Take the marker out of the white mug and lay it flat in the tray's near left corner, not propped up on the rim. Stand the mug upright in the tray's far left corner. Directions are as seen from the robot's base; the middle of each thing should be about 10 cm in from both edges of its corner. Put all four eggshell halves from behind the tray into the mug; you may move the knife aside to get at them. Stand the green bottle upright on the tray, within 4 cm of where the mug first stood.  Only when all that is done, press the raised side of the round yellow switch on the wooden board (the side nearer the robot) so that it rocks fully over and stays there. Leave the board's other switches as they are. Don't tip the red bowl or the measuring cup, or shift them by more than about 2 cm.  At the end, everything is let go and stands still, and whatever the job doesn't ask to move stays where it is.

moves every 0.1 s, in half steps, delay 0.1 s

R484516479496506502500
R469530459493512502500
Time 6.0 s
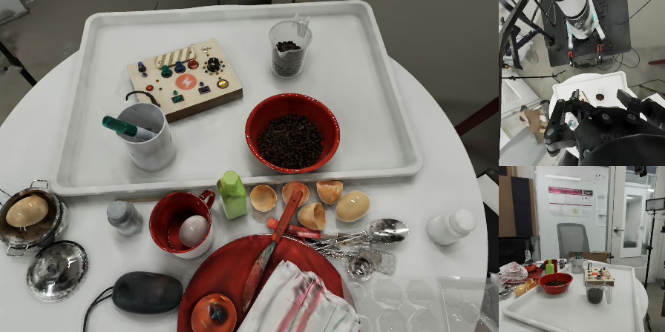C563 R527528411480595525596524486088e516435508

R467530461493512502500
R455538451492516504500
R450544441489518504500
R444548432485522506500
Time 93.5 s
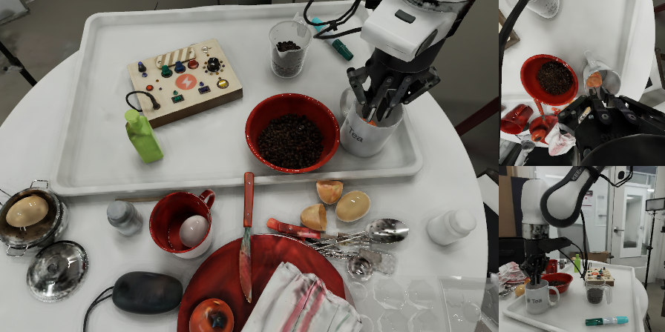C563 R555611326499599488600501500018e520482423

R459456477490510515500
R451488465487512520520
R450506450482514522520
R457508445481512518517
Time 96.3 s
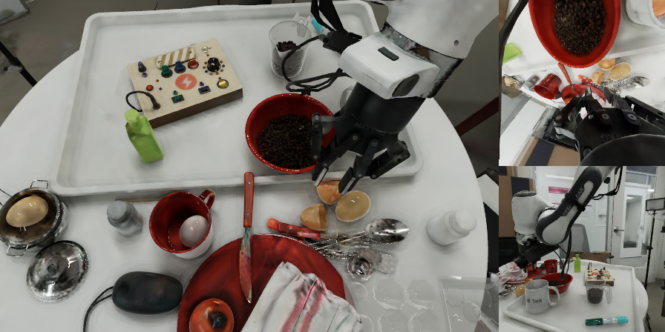C563 R532614296470588464595523477037e529500419

R504502501
R506500502
R505500504
hold
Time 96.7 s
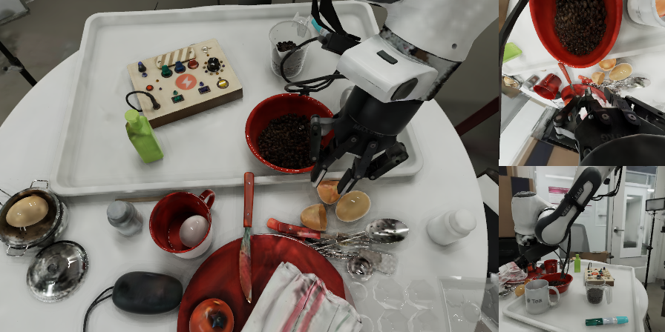C563 R533614296470589465595523478037e528500419

hold
hold
hold
R494518495502494504500
R488536486505486509500
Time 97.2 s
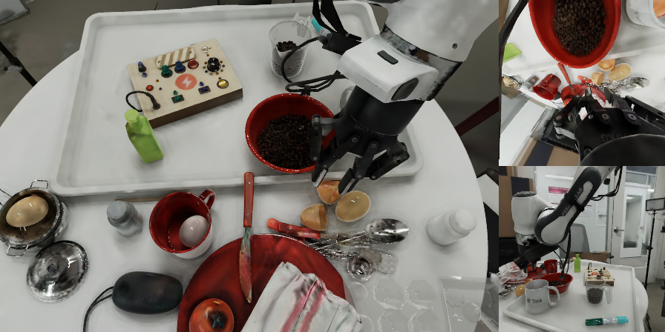C563 R533615296471589465595523479037e528502418

R485552477510480513500
R484564469510476513500
R485562465508480512500
R485558462504484511500
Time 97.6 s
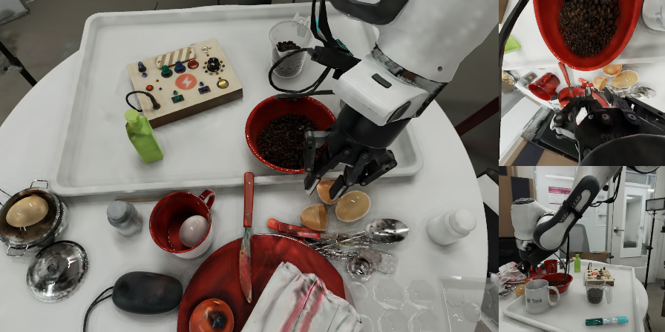C563 R530622295469589468595530490037e527509417

R490546464499490507500
R495536468497494503500
R497530472
R496524473
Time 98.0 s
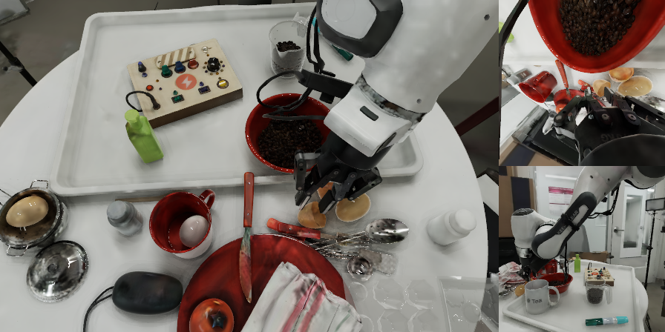C563 R528629292468589468595532494037e526519417

R499516479
R501510483
R504504488497498500463
R506500489497498500463
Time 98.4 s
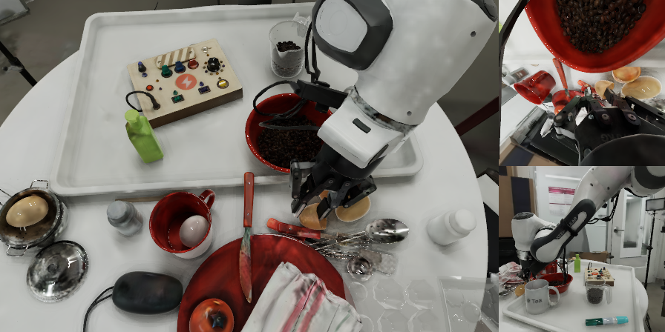C563 R527631290468589468595532494034e525524417

R506500492499498502466
R505500494499498502476
R507500495499500502485
R504502498499500502495
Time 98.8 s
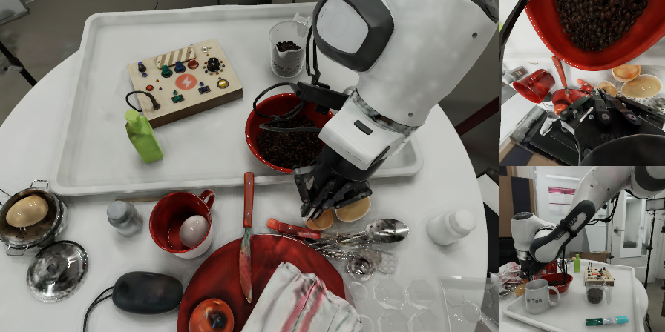C563 R527631289468589467595532495006e525526417

R504500498499500502495
R503500500499500502495
hold
hold
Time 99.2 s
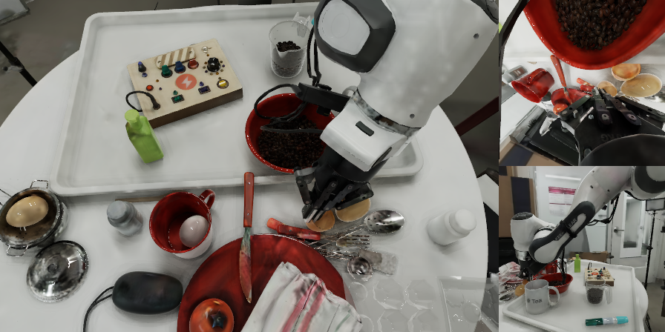C563 R528631289468589467595532495005e525527417

hold
hold
R496484502496500502495
R496468502493498502495
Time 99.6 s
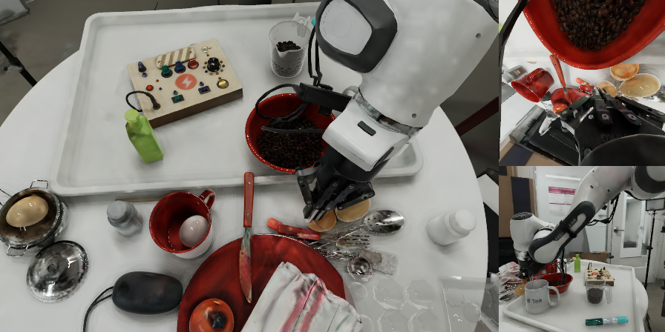C563 R528631289468589466594532495005e525526417

R496448502492498501495
R497428503494498501495
R495410506
R495398509
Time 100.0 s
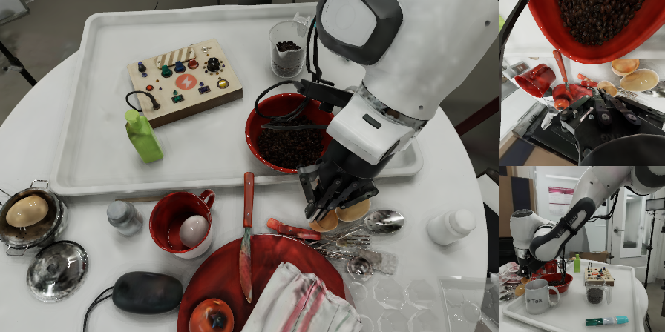C563 R528625287468587464594533495005e526520417

R496382515
R495372519
R506366538501500496495
R515364555503498493495
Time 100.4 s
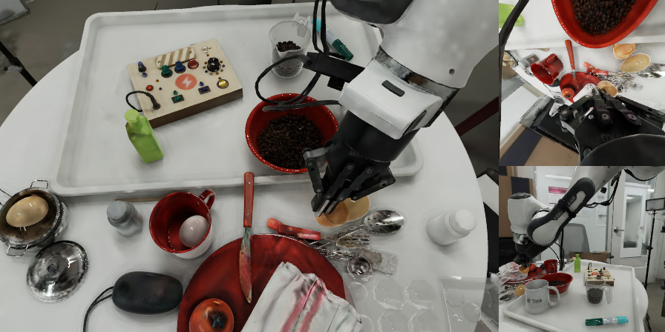C563 R528608285468587462594532494005e526507417

R530398583504496485495
R546434606505494481495
R552464617503492477495
R555484624503494474495
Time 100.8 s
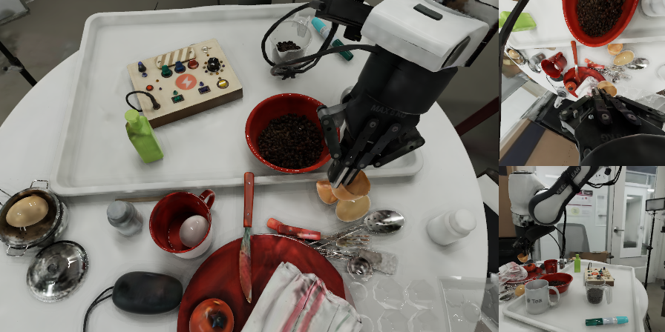C563 R533596292474589462596527496005e526490421

R556490625501494473495
R556488622501496473495
R556484622500496472495
R557480620500496472495
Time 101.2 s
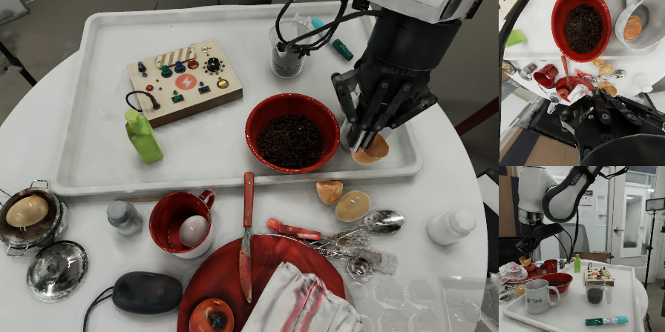C563 R541597305484591462599517498005e525479425

R556480619500496472495
R551488613500496474495
R544496602501496480495
R537500589500498484495
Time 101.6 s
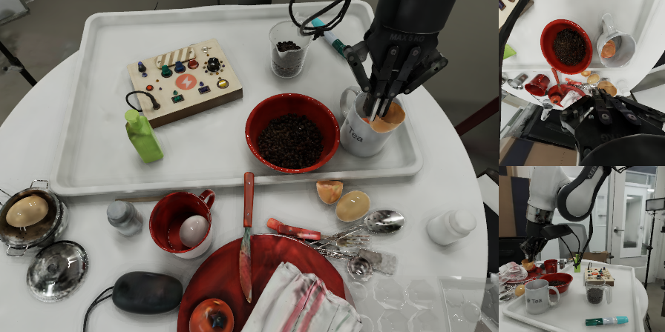C563 R548598317494592462600507501005e524472429

R532500575498498486495
R529496562499500489495
R524494553498500490495
R520492545498500493495
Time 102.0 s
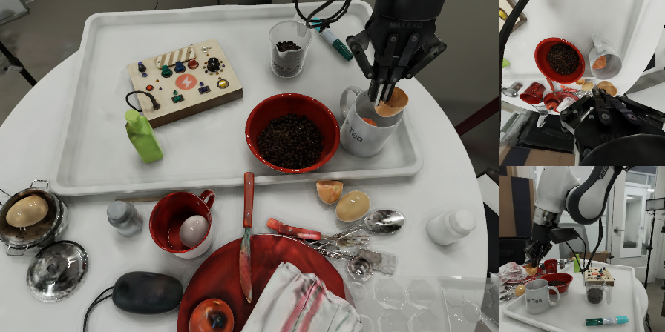C563 R551601324498593463600502501005e524470431

R517492539497498495495
R512494536
R511494534
R512494533
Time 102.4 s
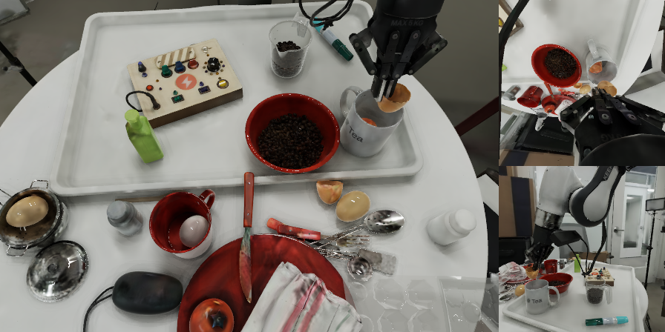C563 R553603327499593463600501501005e525470431

R510492529
R510490526
R508486522
R505486519
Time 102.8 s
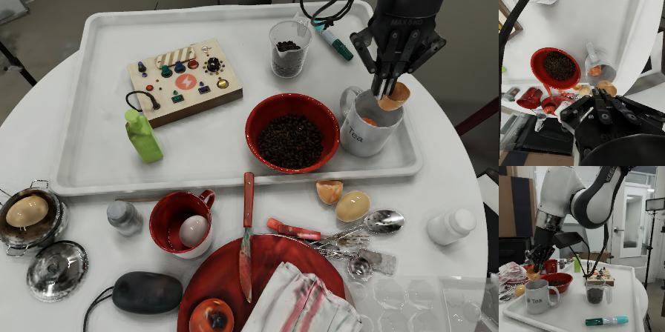C563 R554604328499593463600502501005e526470431

R505484519
R505484519
R503486518
R502488514
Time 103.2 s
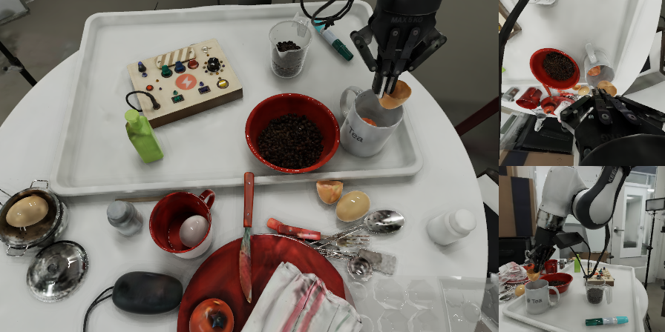C563 R554603330500592462600500502005e526469432

R501490508
R500494503
hold
hold
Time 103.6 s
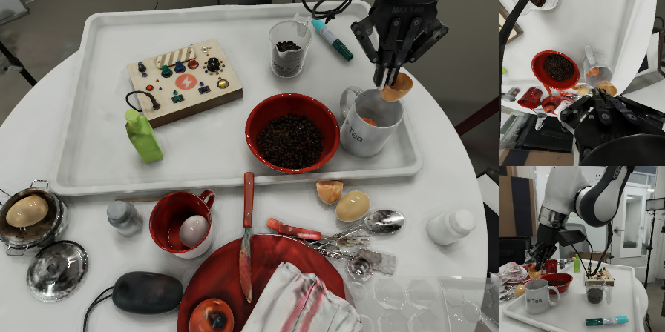C563 R554601331501592462600500502005e526467433

R500506497
R500506497
R500504497
R501504496
R503504497
R503504497
R503504497
R499510494502514504495
R498518493504526511495
R499524492507540516495
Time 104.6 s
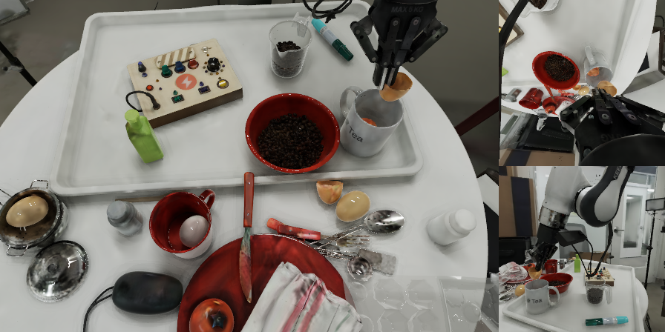C563 R553602331498592462600501497005e528468433

R503526487508546519495
R504534485508548519495
R501542483506546518495
R497552485506532512495
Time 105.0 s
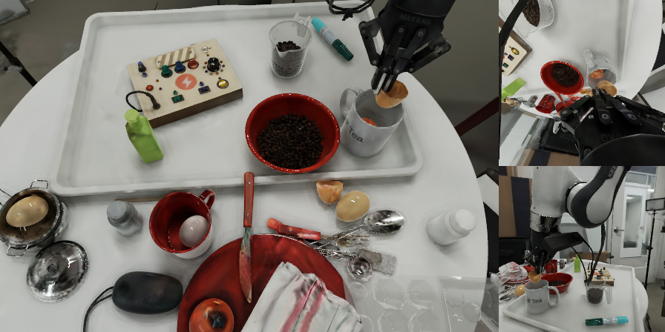C563 R554606331481593467596511475005e536471434

R496560486504520508495
R494558488505512504495
R492552491503508503495
R496534492503506503495
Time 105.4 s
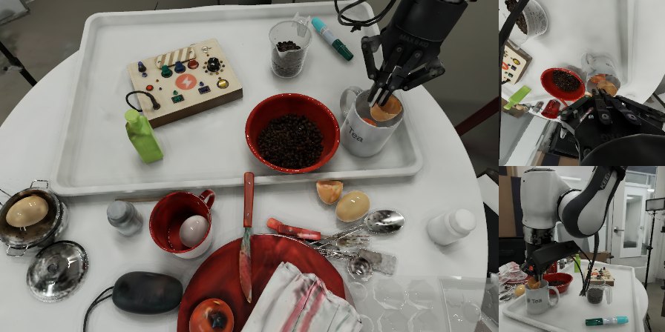C563 R554613331477592470594514469005e541477432

R499520492
R502508491503504500514
R502504494501504498512
R501502496503504500512
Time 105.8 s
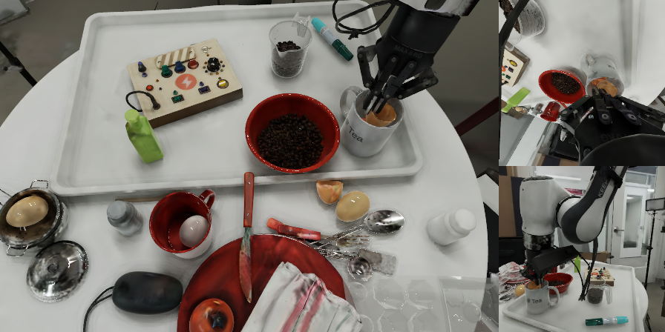C563 R553615330476592470594514468014e541479430

hold
hold
R500504500
R502504501
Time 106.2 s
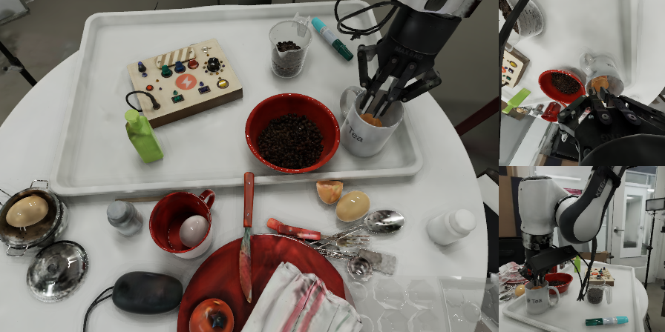C563 R553616329476592471593514466018e541480430

R503502503
R503500503
hold
hold
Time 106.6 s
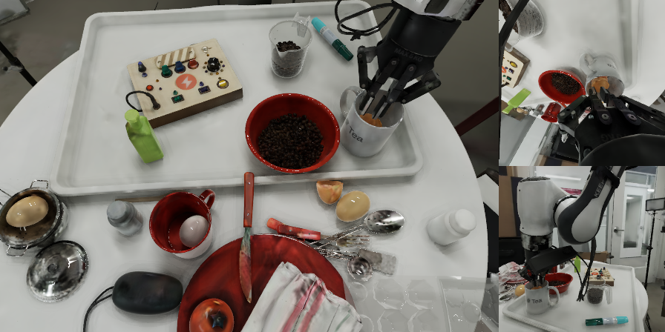C563 R553616329475593471593514467018e542480430

R500474503
R499450502
R492432488504490495500
R483422476508480493500
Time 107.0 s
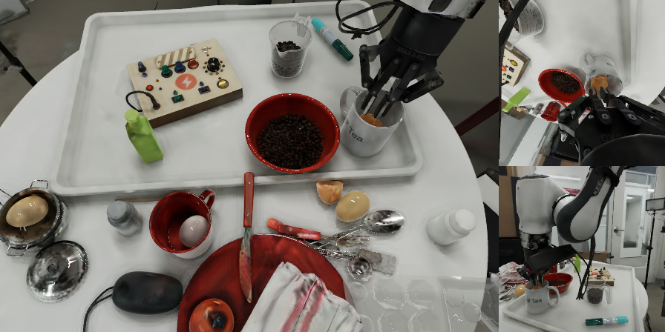C563 R554613328476593471594515468018e539479430

R469444462513470490500
R458468453517464488500
R454494445520462488535
R458510441521460486535
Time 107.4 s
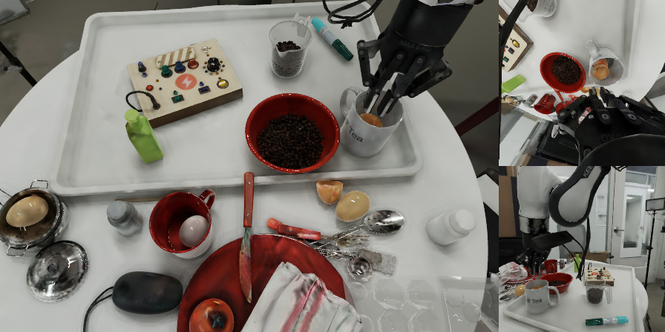C563 R549606322484596476598512485020e530477428

R466524434520458485533
R471532428518458484524
R482528442512470489515
R484530443509476489506
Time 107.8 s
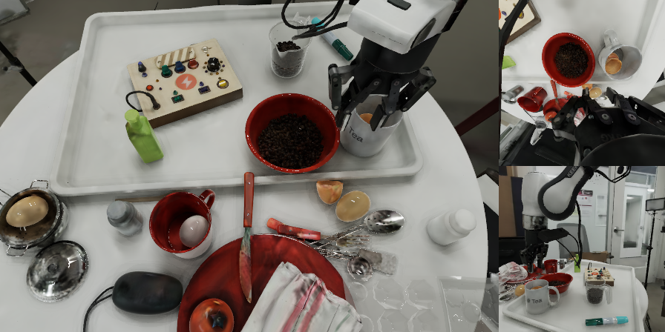C563 R543608314495599484600506507054e519483423

R490530448508480493500
R493528451508482493500
R489524453505484494500
R491520460504488495500
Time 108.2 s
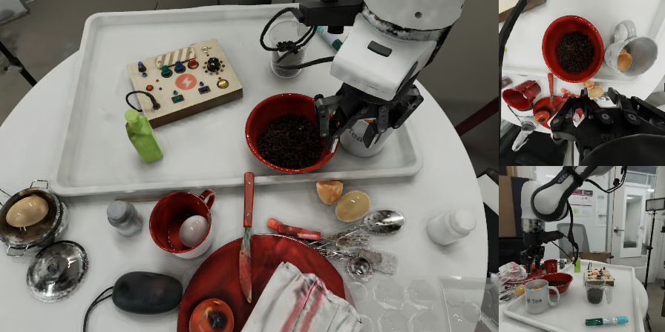C563 R541611309499599489599503517054e515492419

R489520466501492496500
R493518471
R493518474500496497500
R493516477
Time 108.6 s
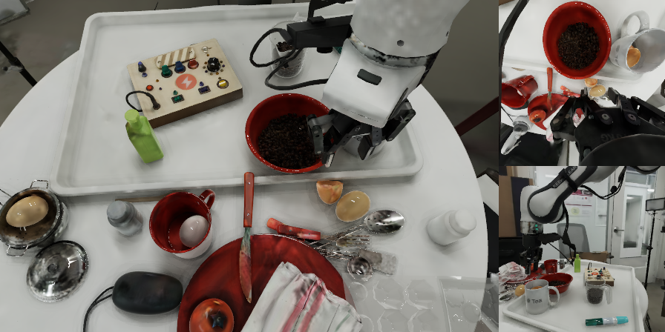C563 R539614306501600490598501521054e514498417

R493516477
R493514477
R495510481
R496506486
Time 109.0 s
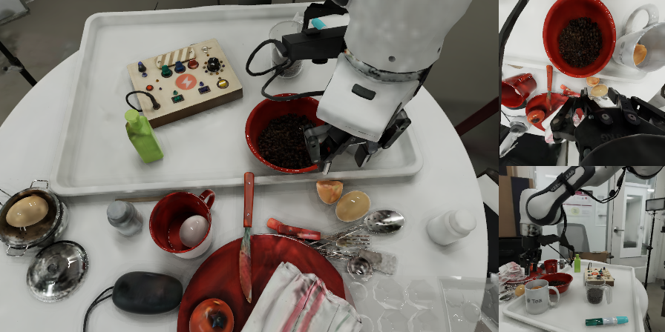C563 R539616304502600491598500522054e514501417

R498504490
R499502492
R499502494
R499502494
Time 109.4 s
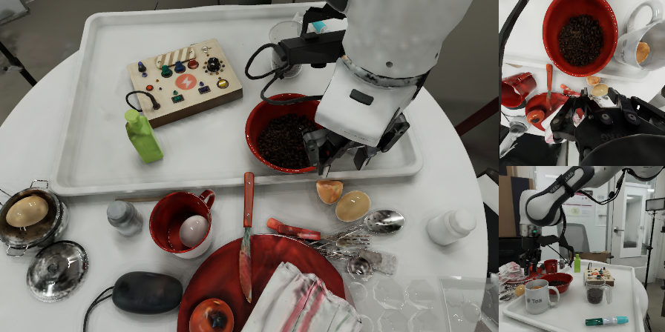C563 R539616303502600490598500522054e514503416

R498502496
R498502496
hold
hold
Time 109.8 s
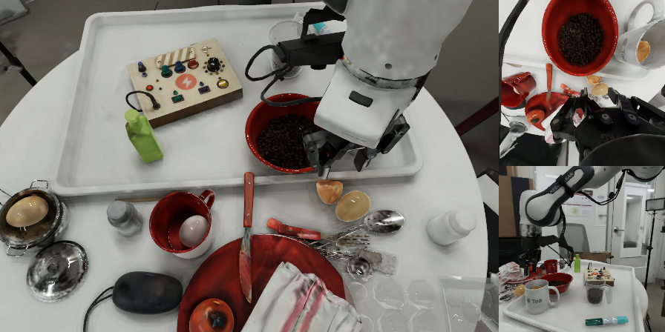C563 R538616303502599490598500521054e514504416

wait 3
R498522496
R499546492
R498566490
R500580490
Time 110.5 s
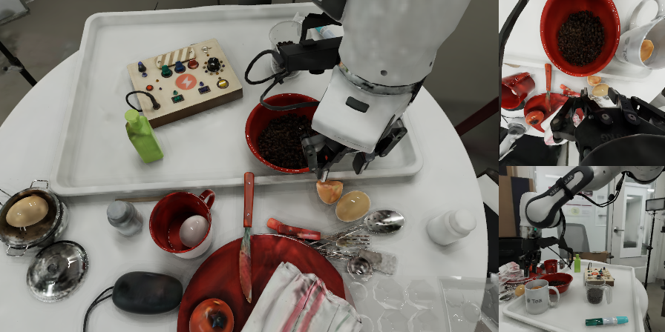C563 R538620303503600491598499521054e514507416

R502572491
R505560491
R506542489
R504530488
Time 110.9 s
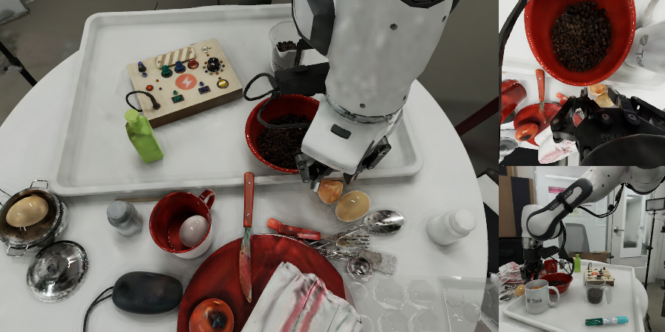C563 R538631303503600492598498521054e515516415

R503524490
R502524491
R503518493
R504516495
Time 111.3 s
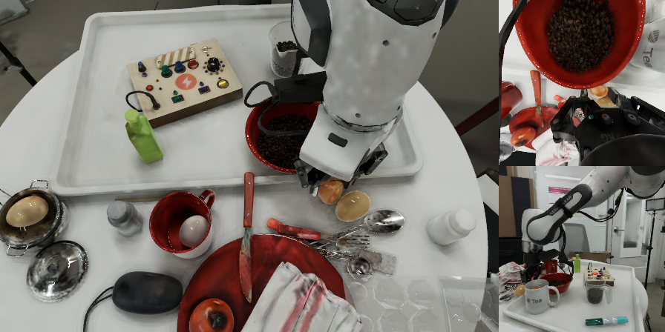C563 R538633303504600491598498521054e515519415

R504512495497496503460
R504508495497496503460
R503504497497498503460
R503502497497498503460
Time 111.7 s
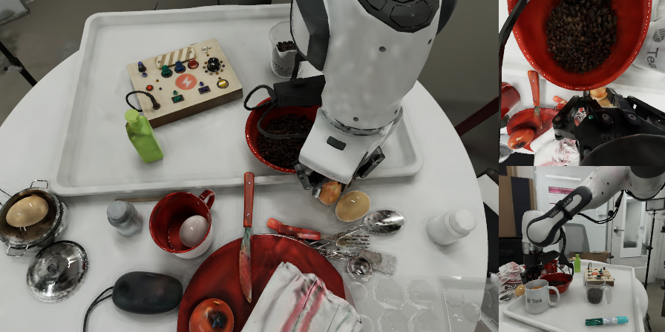C563 R538634303504600491598498521043e516521415

R503502497497498503460
R500502497497498503460
R498502496
R497502497
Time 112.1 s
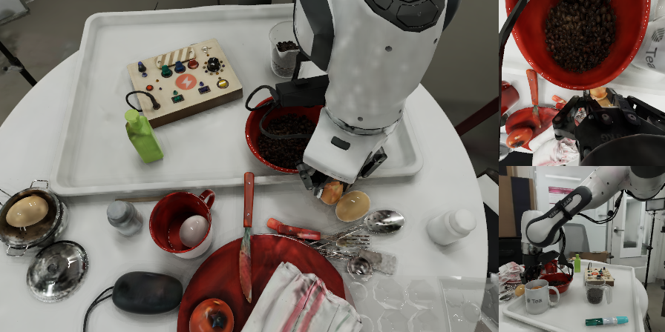C563 R539634303503600491597499522043e516521415

R497502497
R497502497
R489494488496502499490
R478484480494502498490
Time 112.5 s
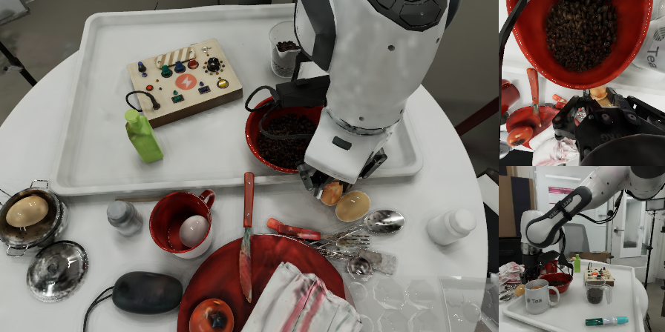C563 R538634302502599490597500523043e516521415

R474472474491502498490
R473460470493500497490
R480442474
R489426478
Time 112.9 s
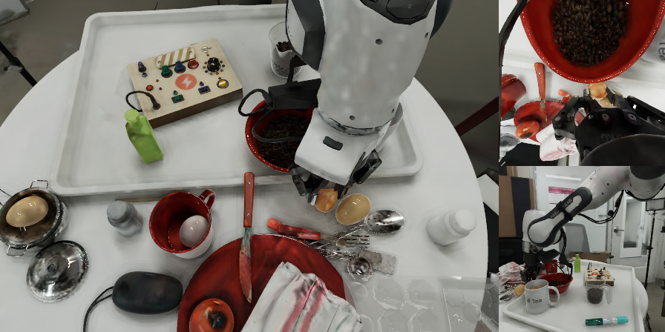C563 R534632298502599485598501522043e515520415

R499404489
R503390500
R504368514507500498490
R506354525510500498490
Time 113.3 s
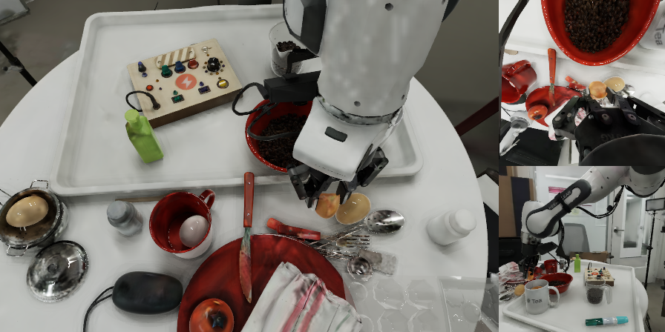C563 R534619292502598481597503522043e515514415

R517352555518504497490
R530358581524510496490
R546398606531516497490
R554436621532518498490
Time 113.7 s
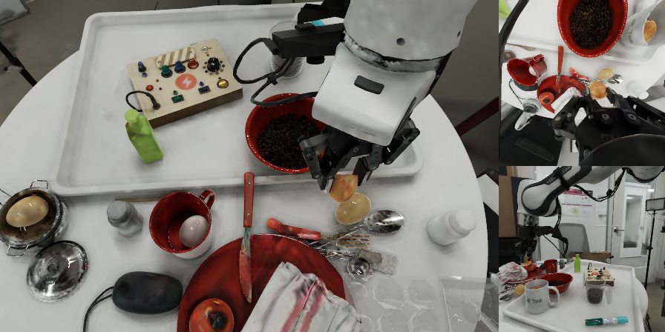C563 R536600295501599485598502520043e515501417

R559466627534520499490
R561484629534520499490
R559488627534522499490
R557484623533522501490
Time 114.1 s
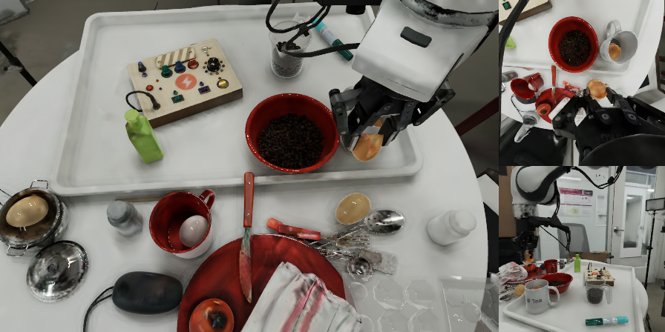C563 R545599308500600498599500512043e518493419

R551488615530520501490
R547492604526516500490
R538496593520512501490
R532496582517510498490
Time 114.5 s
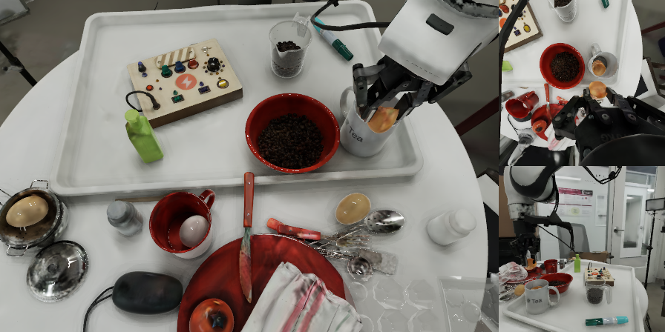C563 R552601319499600508600501506043e520490420

R525492574514510498490
R521490563513508497490
R517488555510508498490
R517488549507506498490
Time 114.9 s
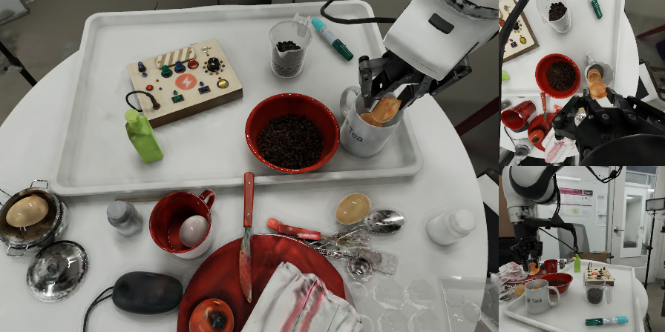C563 R554603324499599512600501503043e521488421

R518490545507506498490
R519490543505504497490
R519492541505504497490
R518490538503504497490
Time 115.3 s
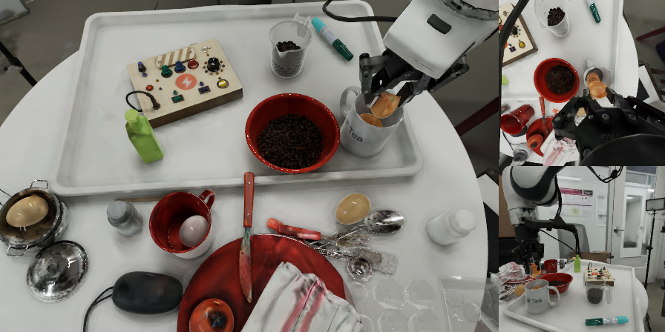C563 R555605327498599513600501503043e521488421

R516486534503506497490
R513482531503506497490
R510478529504504498490
R510478526504504498490
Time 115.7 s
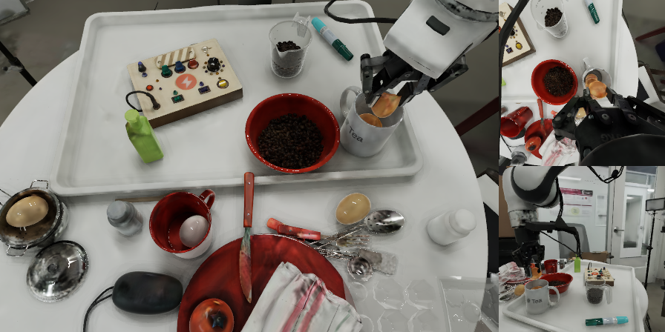C563 R556606328498599513600501503043e522487421

R510478526504504498490
R510478526504504498490
R508480525504504498490
R505486522
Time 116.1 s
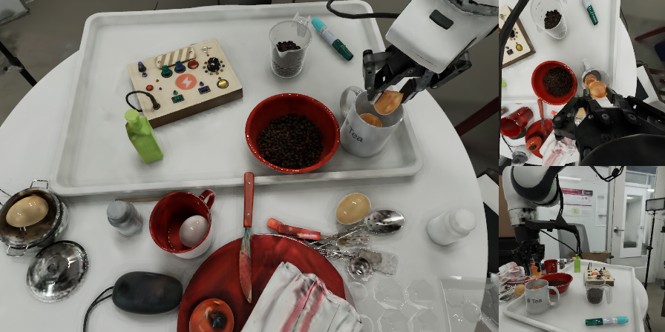C563 R557604329499599513600501502043e522486422

R502494517
R497500510
R496504505
R497504500
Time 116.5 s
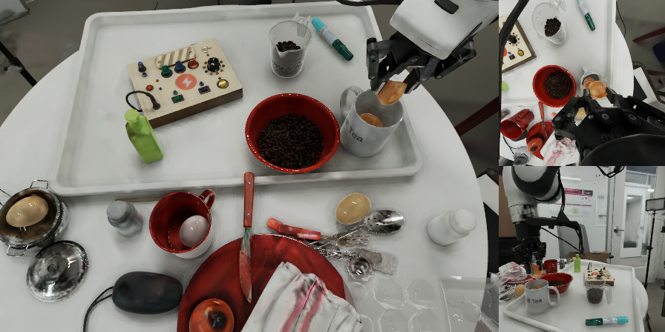C563 R557603332499599514600501501043e521483423

R500502497
R501502496
R501502496
R503502497
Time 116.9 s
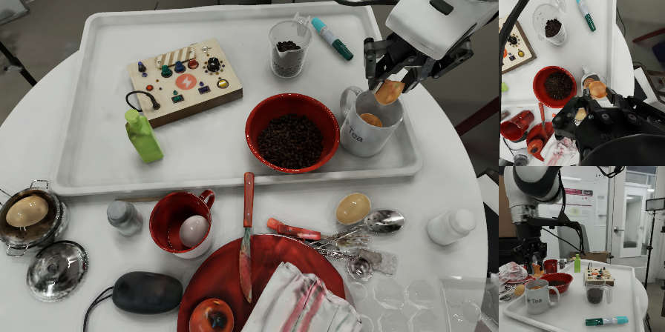C563 R557603332500599514600500501043e521483423

R501502496
R501502496
R501502496
R501502496
R499510494500510500490
R499518494500522500490
R499526494500536500490
R498534490498544499490
R497540487497542500490
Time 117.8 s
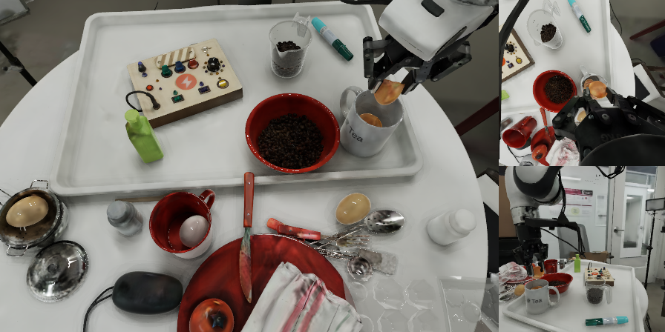C563 R557605333502599516599500487043e521484422

R497542485497540500490
R497542485496528502490
R500542484494516501490
R500540484494508501490
